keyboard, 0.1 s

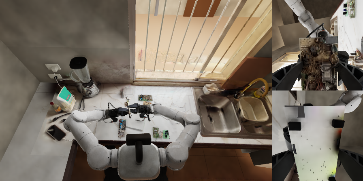R -56 1073 533, -100 -6 -1, 6 -100 -6, 73. L -54 1077 506, 98 -16 8, 14 98 13, 74. Camera 1229, 1 83 55, 100 -1 0

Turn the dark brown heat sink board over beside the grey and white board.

R> x25 L> x32
